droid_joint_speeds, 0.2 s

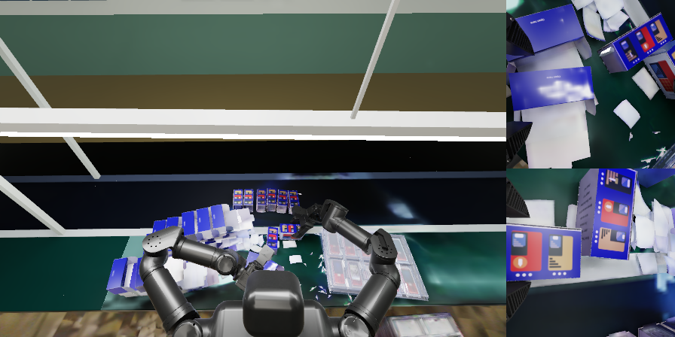R joints 93 -132 -81 -82 -38 20 58, 528 -172 32, 0 51 -86, 100 -1 0, 68. L joints 79 139 75 -145 144 20 70, 267 5 103, 32 -27 -91, -65 -76 0, 73. Camera -99 49 1177, 70 0 -72, -1 -100 0

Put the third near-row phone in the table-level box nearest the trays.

[-0.01, 0.01, 0.00, -0.01, 0.00, 0.01, 0.01, 0.27, -0.02, 0.00, -0.01, 0.00, 0.00, -0.01, -0.01, 0.23]
